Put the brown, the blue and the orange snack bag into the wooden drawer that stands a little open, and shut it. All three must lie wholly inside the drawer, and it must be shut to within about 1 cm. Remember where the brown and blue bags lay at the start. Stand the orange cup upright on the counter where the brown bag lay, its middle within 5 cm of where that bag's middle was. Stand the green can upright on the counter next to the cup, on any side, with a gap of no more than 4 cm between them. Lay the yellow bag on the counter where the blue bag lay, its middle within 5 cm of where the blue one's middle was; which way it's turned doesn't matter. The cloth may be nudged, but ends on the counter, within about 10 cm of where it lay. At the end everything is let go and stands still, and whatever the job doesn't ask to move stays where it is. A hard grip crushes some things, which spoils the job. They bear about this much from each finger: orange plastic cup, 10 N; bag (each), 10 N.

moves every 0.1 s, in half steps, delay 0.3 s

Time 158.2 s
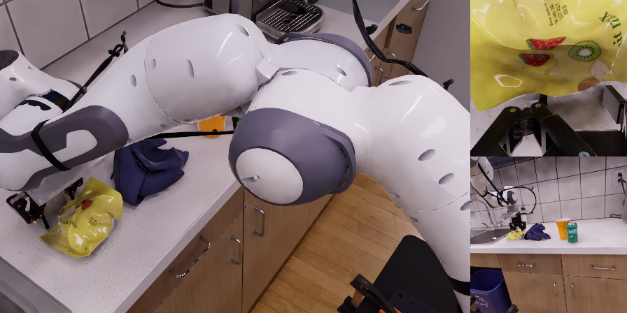C545 R418692400502600500440501420061e520586353

R561492454501444506500
R562490458502444504500
R564490462502444504500
R566488463502444504500
R567488472501454506500
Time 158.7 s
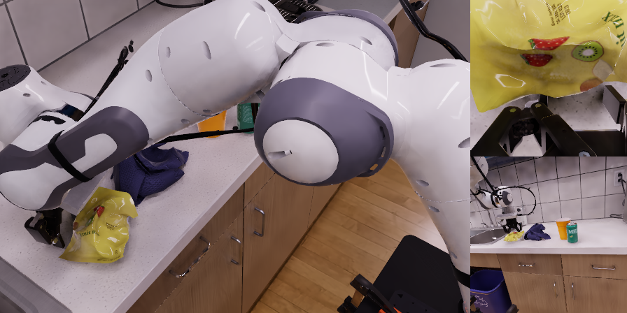C545 R425692391502600499472500404061e526577351

R569488479501462506500
R568490489502476507500
R568490496503486505500
R550490499503494505500
R531488500503496505500
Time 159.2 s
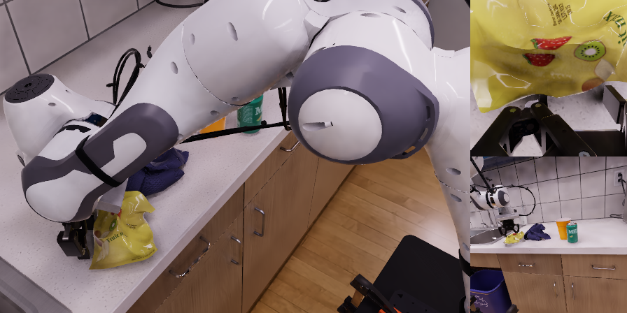C545 R436692385502600499502499400061e532570349

R504466498503498505500
R486444499502498507500
R486412499502498507500
R494386501
R513376503500500503514
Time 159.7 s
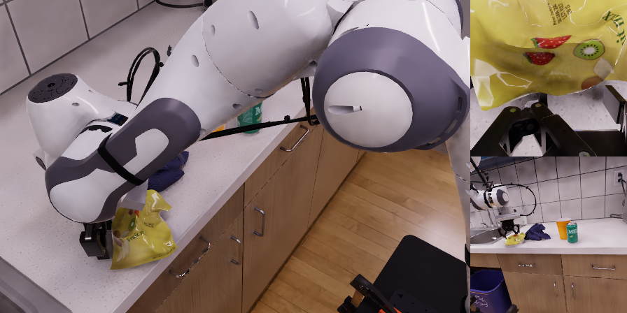C545 R443691385502600499506499400061e537565348

R527376501500502503514
R541382500499502504524
R548388498497502503515
R541424494497500503513
R528454491497500503506
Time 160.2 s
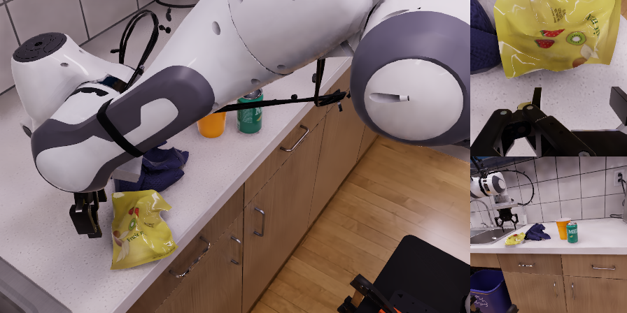C545 R443673386501600501507501400073e544559344

R516482490
R509498489
R505502491
R501498493
R498494496
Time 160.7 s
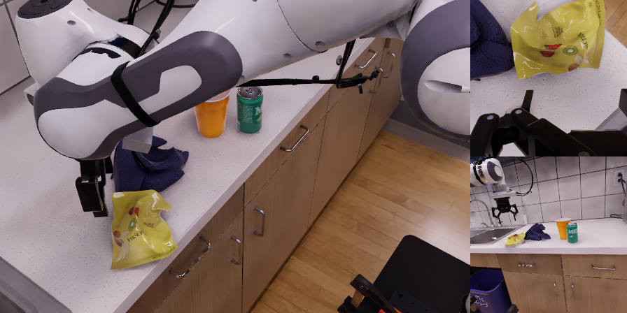C545 R448661386501600502507501400087e551554341

R497494500
R497494500
hold
hold
hold
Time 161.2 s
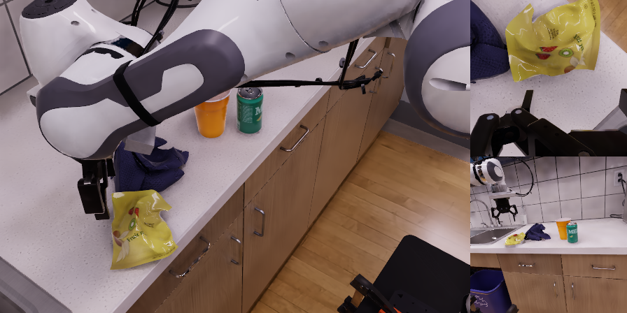C545 R449661385501600500507500400087e551554340

hold
hold
hold
hold
hold
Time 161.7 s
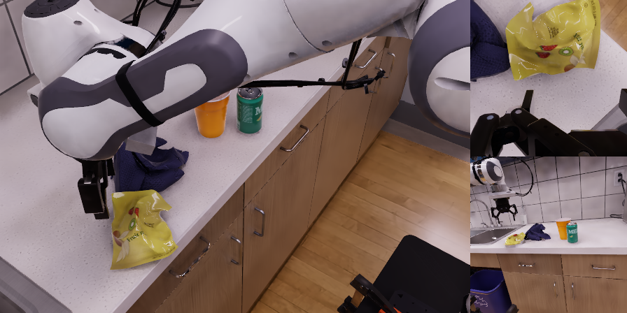C545 R449661385500600500507500400087e552553340

hold
hold
hold
hold
hold
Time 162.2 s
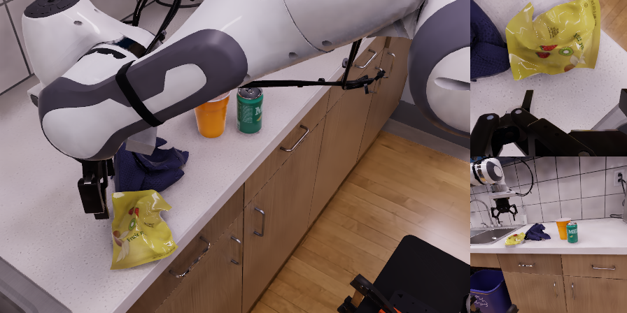C545 R449661385500600500507500400087e552553340

hold
hold
hold
hold
hold
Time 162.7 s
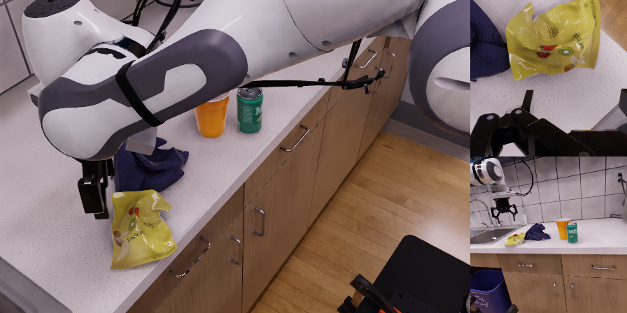C545 R449661385500600500507500400087e552553340

done
